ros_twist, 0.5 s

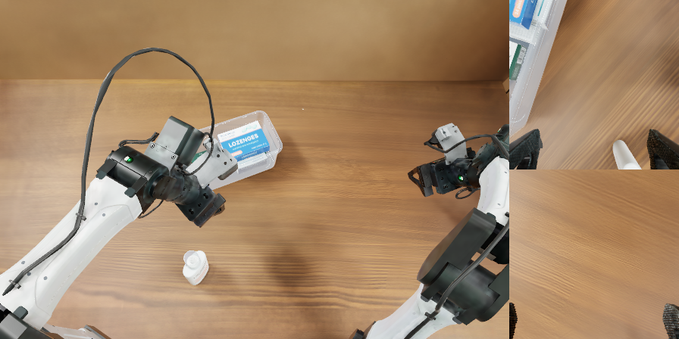R 393 -445 126, 50 23 -83, 38 -93 -2, 91. L 292 48 199, 25 -33 -91, -76 -65 3, 69. Camera -17 -37 903, 47 -1 -88, 0 -100 1

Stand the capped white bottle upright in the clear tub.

right_twist: {linear: {x: 0.000, y: 0.000, z: 0.000}, angular: {x: 0.00, y: 0.00, z: 0.00}}
right_gripper: {position: 0.092}
left_twist: {linear: {x: -0.104, y: 0.032, z: 0.013}, angular: {x: 0.08, y: 0.08, z: 0.17}}
left_gripper: {position: 0.069}
